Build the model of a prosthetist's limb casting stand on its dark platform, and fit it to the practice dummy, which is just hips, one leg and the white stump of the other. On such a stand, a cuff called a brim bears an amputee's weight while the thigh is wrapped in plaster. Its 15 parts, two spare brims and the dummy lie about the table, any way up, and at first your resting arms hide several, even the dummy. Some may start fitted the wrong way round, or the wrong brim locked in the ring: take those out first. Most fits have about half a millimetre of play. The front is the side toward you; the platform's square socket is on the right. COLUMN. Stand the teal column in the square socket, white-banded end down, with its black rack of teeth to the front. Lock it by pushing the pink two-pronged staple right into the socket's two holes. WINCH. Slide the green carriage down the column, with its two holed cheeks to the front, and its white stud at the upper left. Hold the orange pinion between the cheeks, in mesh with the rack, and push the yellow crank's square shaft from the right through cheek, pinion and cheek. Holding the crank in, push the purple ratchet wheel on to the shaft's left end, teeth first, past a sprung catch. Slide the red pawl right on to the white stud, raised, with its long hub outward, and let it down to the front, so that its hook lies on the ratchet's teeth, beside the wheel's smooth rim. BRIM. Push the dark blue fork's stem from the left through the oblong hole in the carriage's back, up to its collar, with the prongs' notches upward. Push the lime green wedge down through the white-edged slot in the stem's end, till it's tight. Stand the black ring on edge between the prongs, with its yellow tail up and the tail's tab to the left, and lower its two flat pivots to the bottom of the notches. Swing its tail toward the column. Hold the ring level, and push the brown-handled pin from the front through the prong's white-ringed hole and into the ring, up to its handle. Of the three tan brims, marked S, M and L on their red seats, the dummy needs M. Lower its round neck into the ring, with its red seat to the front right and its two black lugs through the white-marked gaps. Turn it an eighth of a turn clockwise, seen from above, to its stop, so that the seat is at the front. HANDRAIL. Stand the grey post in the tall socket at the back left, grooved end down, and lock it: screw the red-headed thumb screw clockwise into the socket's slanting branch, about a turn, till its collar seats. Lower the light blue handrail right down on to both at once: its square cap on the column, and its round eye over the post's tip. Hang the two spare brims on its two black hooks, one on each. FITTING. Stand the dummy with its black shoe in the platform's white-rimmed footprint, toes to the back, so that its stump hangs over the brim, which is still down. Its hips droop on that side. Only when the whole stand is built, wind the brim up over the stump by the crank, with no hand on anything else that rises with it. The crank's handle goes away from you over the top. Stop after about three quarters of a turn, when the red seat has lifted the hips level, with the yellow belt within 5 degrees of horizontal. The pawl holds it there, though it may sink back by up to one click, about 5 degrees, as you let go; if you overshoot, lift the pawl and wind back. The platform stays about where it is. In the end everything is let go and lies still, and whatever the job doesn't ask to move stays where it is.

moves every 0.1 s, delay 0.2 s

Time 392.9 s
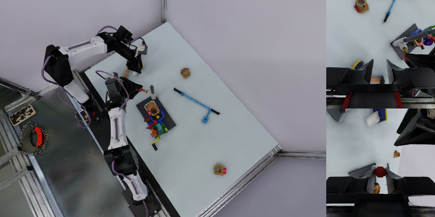C575 R469710343530563571557428540032 L472707370572565476491475404042

R508505502
R508505502
R508506501
R508506501
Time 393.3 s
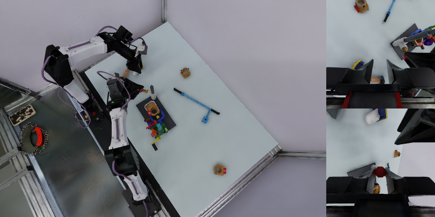C575 R470711342530563571557428539032 L472707370572565476491475404042

R508506501
R508505502
R507505502
R507505501
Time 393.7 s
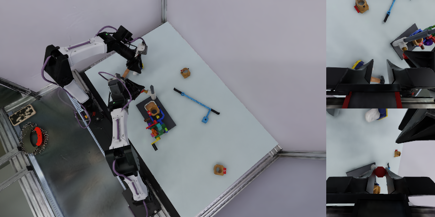C575 R472712342530563571557428540032 L472707370572565476491475404042

R507506501
R508506500
R509507500
R509508499
